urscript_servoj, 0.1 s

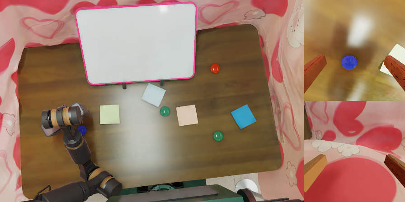R joints 105 88 87 128 158 2 106, 386 -391 511, 94 0 -35, 35 4 93, 72. L joints -100 -124 119 -129 45 141 -24, 347 294 69, 11 -1 -99, 44 -90 5, 72. Camera 199 24 1132, 17 -2 -98, -11 -99 0
servoj([1.8392, 1.5310, 1.5161, 2.2419, 2.7554, 0.0431, 1.8460]) # right
rq_move(0) # right
servoj([-1.7413, -2.1582, 2.0847, -2.2500, 0.7867, 2.4567, -0.4163]) # left
rq_move(0) # left

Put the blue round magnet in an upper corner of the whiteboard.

servoj([-1.6483, -2.1992, 2.0905, -2.2299, 0.8361, 2.4472, -0.4199]) # left
rq_move(1) # left
